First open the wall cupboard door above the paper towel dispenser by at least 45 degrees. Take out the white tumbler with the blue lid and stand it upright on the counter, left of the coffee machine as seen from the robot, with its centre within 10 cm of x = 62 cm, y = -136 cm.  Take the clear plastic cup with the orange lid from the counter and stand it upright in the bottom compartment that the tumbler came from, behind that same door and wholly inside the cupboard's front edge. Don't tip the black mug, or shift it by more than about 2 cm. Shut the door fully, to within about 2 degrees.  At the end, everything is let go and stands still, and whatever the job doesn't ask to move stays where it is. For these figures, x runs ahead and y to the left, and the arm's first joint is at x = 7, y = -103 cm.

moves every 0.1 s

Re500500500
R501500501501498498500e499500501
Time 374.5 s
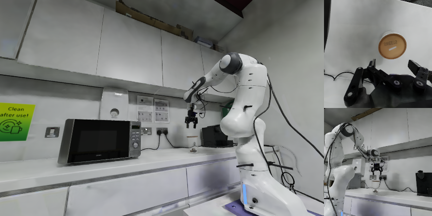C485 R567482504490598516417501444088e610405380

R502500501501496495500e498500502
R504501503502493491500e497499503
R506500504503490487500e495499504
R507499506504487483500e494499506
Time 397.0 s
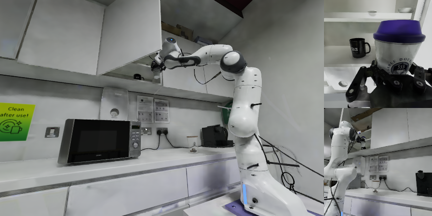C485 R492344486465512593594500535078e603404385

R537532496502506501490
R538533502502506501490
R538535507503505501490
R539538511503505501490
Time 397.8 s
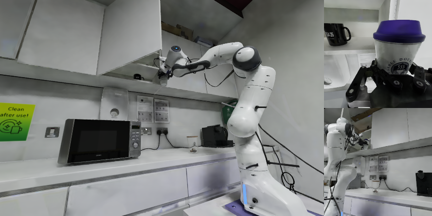C485 R509361492475514596597499525078e615406375

R531532508503503502490
R532533508503503502490
R533534508503503502490
R535537510503504501490
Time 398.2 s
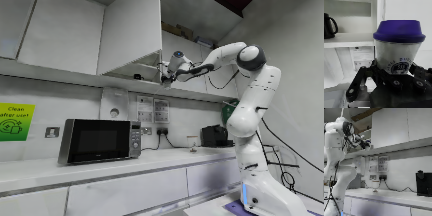C485 R517370497480513597598499520078e619407371

R530532507503503501490
R530533507503502502490
R531535508503502502490
R534538510503503502490
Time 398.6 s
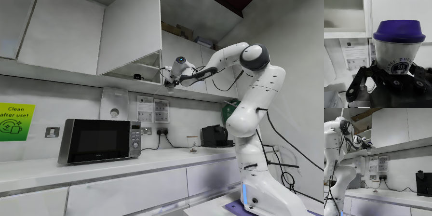C485 R524377500484513598599499517078e621408369

R529533507503502502490
R529534506503502501490
R530535506503502501490
R532539508502503502490
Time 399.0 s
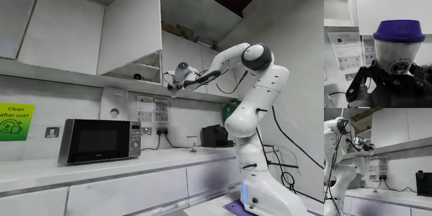C485 R533387505489512599599499511078e623410365

R527534505502502502490
R528535505502501502490
R529536506502501501490
R532539508502502501490
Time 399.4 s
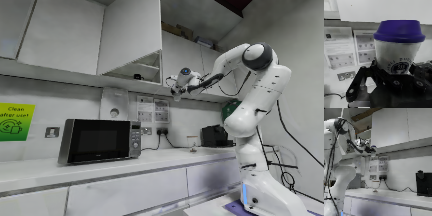C485 R541396510493512599600499507078e623411363

R526534505
R526535505501501502490
R527536505501501502490
R530540507501502502490
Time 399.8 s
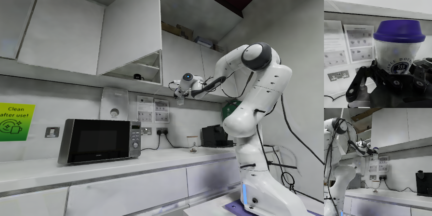C485 R550404514498512599600498502078e623411362

R525535504
R525536504501501502490
R525537504501501502490
R528541506501501502490
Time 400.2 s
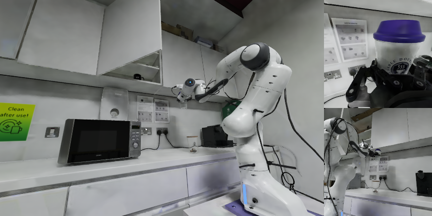C485 R558412518503511599600499498078e622411361

R523536504
R523538505500500501490
R524539507500500501490
R526543509500501502490
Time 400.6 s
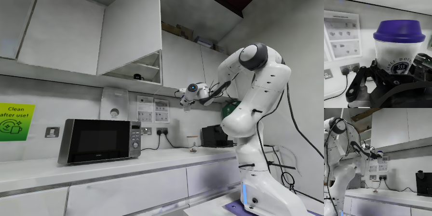C485 R565419521506510599600498494078e622411361

R521538506
R521540507499500502490
R522540507500501502490
R525544509500501502490
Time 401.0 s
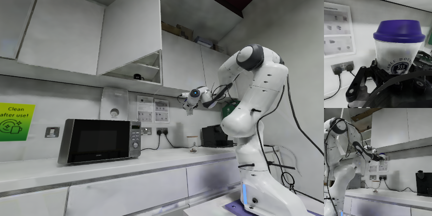C485 R572428525509510599600499491078e621410363

R521538506
R522539507499502501490
R524539507500502501490
R527543509500503501490
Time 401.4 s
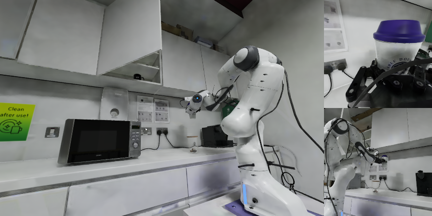C485 R581438530514510599599498486078e620409367

R522538506
R522539506499501502490
R522540507500501502490
R525543508500502502490
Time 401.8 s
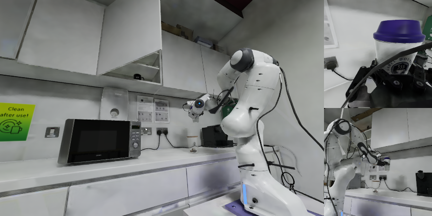C485 R588445533517510598598498483078e620408371

R520539505
R519540506499501502490
R520540507500501502490
R523543508500502502490
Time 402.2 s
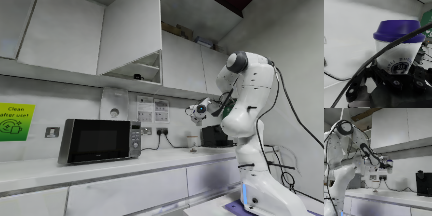C485 R598455538523509597597498477078e618406377

R518538505
R518540506499500502490
R518540507499500503490
R522542509500501503490
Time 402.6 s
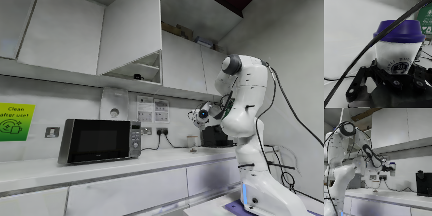C485 R604463541526510596596498474078e616405382

R517536507
R516537509500500502490
R517538510500500502490
R520541512499501503490
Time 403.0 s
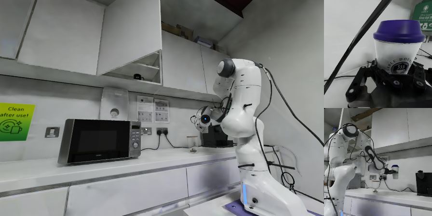C485 R614473545531509595595498469078e612404390

R515536510
R516537511499500503490
R517538513500500502490
R521541514500501502490
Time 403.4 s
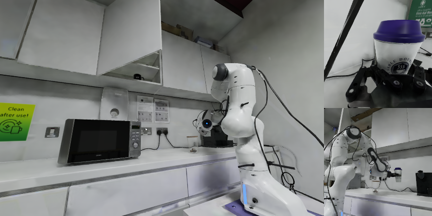C485 R620480548534509593594498466078e609404398

R517537511
R515540510499500503490
R515543509499500503490
R517546509499500503490
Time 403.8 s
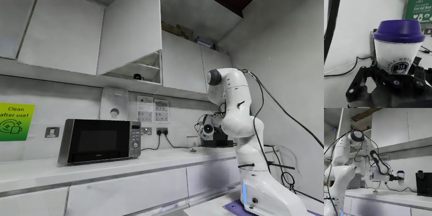C485 R627491553538509592592498462078e604406409

R514541506499499503490
R509540503499498503490
R504536500499498503490
R502533498499497503490
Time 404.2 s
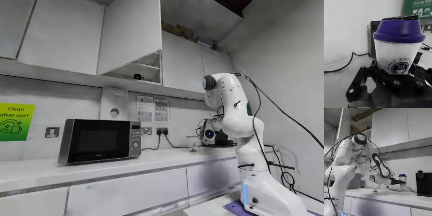C485 R630500555540509591592497460078e599409418

R500529497499497503490
R499525496499497503490
R498522495499497504490
R497519495499497504490
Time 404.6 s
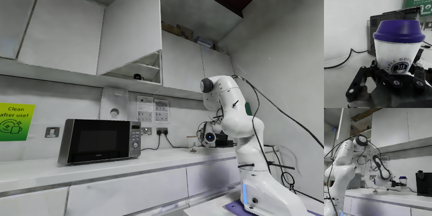C485 R631506556540509591592497460078e597411422

R498518494499497504490
R498517494499497503490
R498518494499497503490
R498516493499497504490
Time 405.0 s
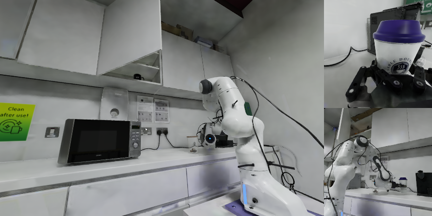C485 R631509556540509591592497460078e596412424

R498513493499497504490
R498510493499497504490
R499508493499497504490
R499507493499497504490
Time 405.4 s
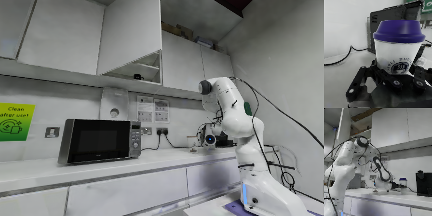C485 R630510556540509591592497460078e595413425

R499507493499497504490
R499507492499498503490
R499506492
R498504494
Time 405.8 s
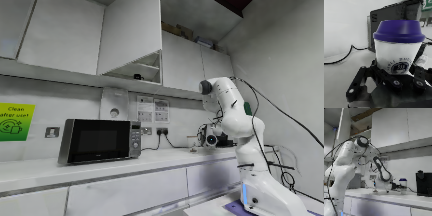C485 R631511555538510592593499462078e595413425

R498501496
R499498497
R499498498
R500498498
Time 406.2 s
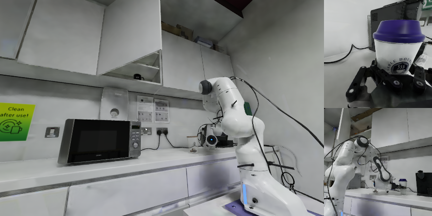C485 R630512555537510592593500462078e596413425

R500498498
hold
hold
hold
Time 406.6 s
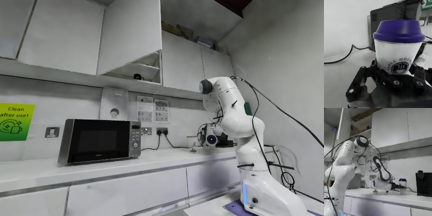C485 R630512554537511592593500462078e596412424

hold
hold
hold
R500501500500500499514
R500501500500500499511
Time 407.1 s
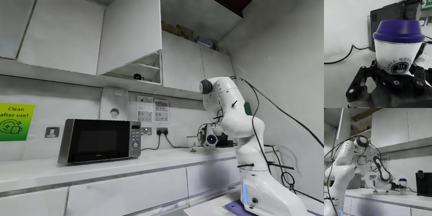C485 R630512554537511592593501462078e596412424

R500500499500500499511
R499499498500500499511
R495498487
R491498476
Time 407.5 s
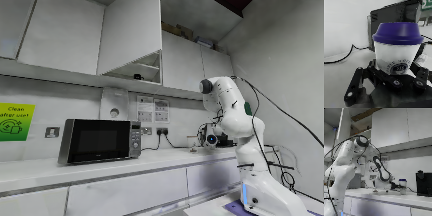C485 R630511553537511592593500463089e597411422

R486489465493499503500
R483479458487499505500
R481468454483498507500
R482460451481499509500
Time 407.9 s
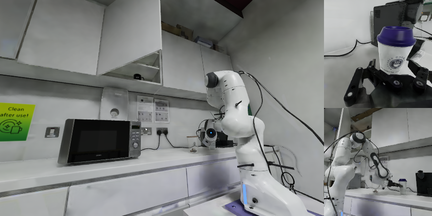C485 R625508544534524591594498465089e603407410

R480464451486500507500
R477470452491501506500
R473480453494502504500
R469488455496502502500
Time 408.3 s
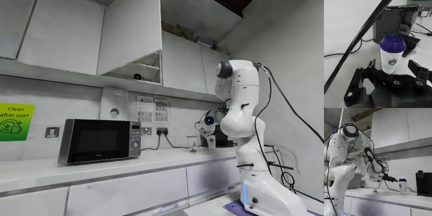C485 R619497534532534588594500466089e612404391

R469491457498503501500
R471491458500504500500
R481494467500504500500
R482494467501505500500
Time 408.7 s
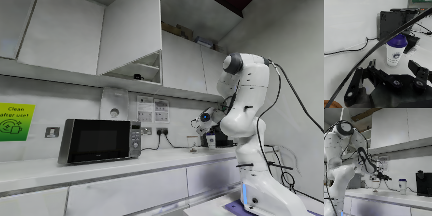C485 R607493522532534588594500466089e616406377

R482494466501505500500
R477493463501505500500
R482496469500505500500
R481496468500505500500
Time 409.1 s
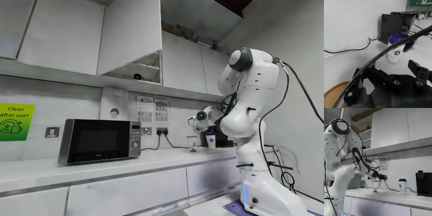C485 R599490514534533588594500465089e617408368

R479497467500505500500
R473497465500504500500
R478498471500503501500
R477499470500503501500
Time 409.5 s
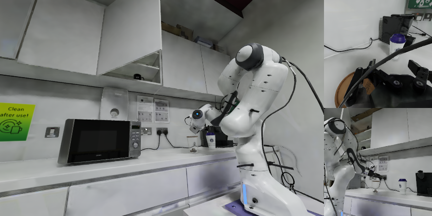C485 R591487506535531588593499463089e619411360

R476501469500504501500
R470501466500504500500
R475503472500503500500
R475504471
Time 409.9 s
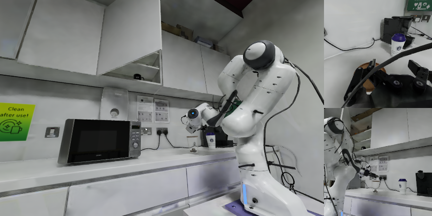C485 R583486498536529589593500463089e621413356

R474505470499503501500
R470505467499503501500
R475505473498503501500
R475514475498503500500
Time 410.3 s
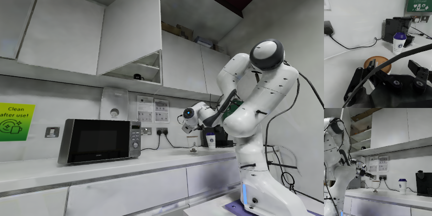C485 R574486490536528589593500462089e622414355

R475523477498503500500
R471532476499504500500
R477529482499504501500
R482538490499504501500
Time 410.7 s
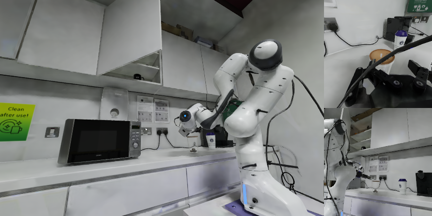C485 R567490484536526589593499463089e620412358

R486545497499504502500
R486551500499504502500
R487544502499504501500
R487541505499503501500
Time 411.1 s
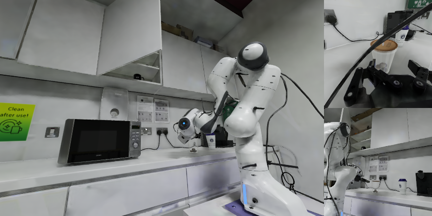C485 R564502482537526589592499462089e611407367

R488536507500503501500
R490532507500503501500
R492529506500503501500
R492526506500503501500
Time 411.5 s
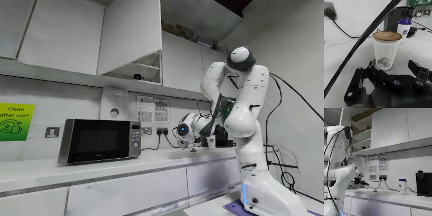C485 R563509483537526589592499462089e604405375

R493522506500503501500
R494519505501503501500
R495517505501503501500
R495517504
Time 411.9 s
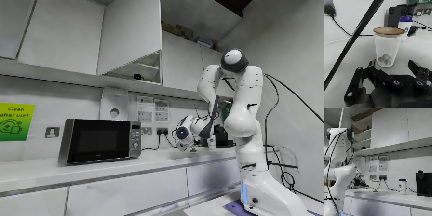C485 R562513483538526589592499461089e599404381

R495517504
R496515504
R496512504
R497509503
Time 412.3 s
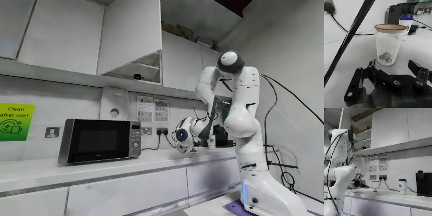C485 R561515483538526589592499461089e597404383

R497507503
R498506503
R498506503
R498506502
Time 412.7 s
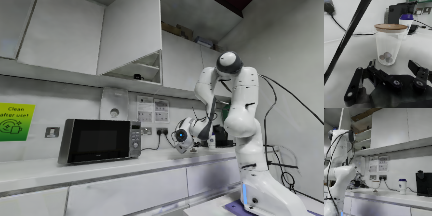C485 R561516484538526589592500460089e596404385

R499506502
R499504501
hold
hold
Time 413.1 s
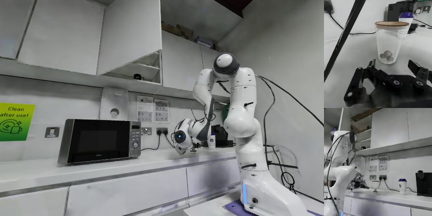C485 R560518484540526588591500459089e594404388

R501498499
R501497499
R501497499
R501497499
R501497499
R501497499
R501498499
